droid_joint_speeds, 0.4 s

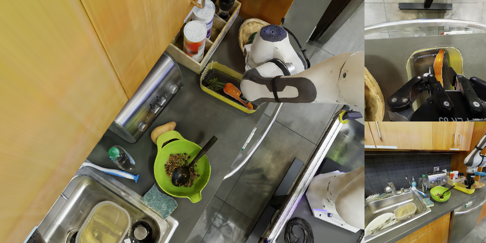R joints -21 6 0 -144 10 141 -26, 404 -138 59, -10 16 -98, 10 98 15, 33. Camera 407 307 1194, 13 -21 -97, -85 -53 0

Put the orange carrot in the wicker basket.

[0.00, 0.08, 0.01, -0.01, 0.03, 0.09, -0.02, 0.63]
